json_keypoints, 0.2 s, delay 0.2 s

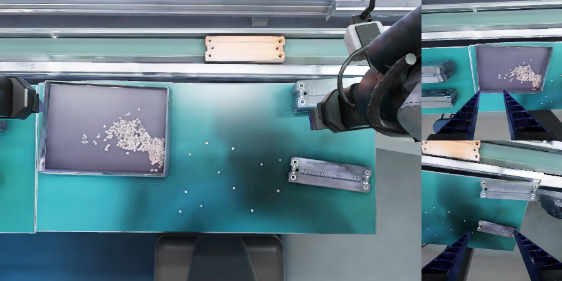R 361 -204 176, 5 2 -100, 14 -99 -1, 80. L 378 302 177, 8 0 -100, -1 -100 0, 43. Camera 302 -1 704, 4 1 -100, 0 -100 -1
{"right": {"points": [355.3, -205.8, 295.5, 353.9, -154.1, 176.2, 367.8, -253.2, 175.1]}, "left": {"points": [368.1, 302.3, 296.5, 377.3, 270.6, 176.9, 378.2, 333.6, 176.9]}}

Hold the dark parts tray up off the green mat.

{"right": {"points": [358.2, -206.5, 293.9, 352.8, -157.3, 173.8, 366.5, -255.8, 174.0]}, "left": {"points": [367.9, 306.0, 294.2, 369.4, 274.3, 174.2, 369.8, 337.2, 174.1]}}
